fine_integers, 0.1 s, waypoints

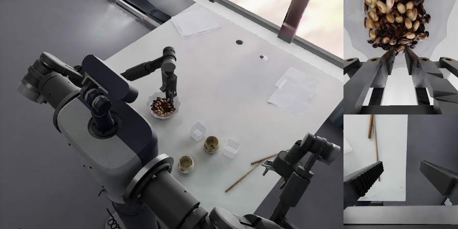R 450 -408 123, -4 1 -100, 1 -100 -1, 75. L 494 251 56, 0 1 -100, 11 99 1, 22. Camera -158 -403 1240, 41 40 -82, 70 -71 0
44957,-40777,12262,-31271,-138,581,7480,49392,25135,5560,1656,31335,93,2176

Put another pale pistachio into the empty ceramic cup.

44958,-40705,12260,-31281,-116,607,7480,49279,25260,5201,1597,31366,93,2508
